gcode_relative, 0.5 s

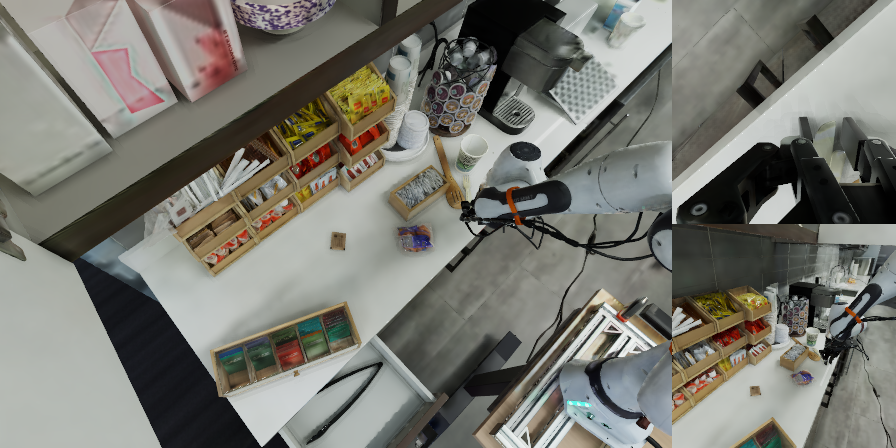R 502 -156 13, 0 1 -100, 65 76 0, 28. Camera 390 517 1037, 33 -29 -90, -65 -76 0

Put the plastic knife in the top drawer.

G91 G1 X0.1 Y0.8 Z2.0 A0.0 B-0.2 C0.0 S0.0
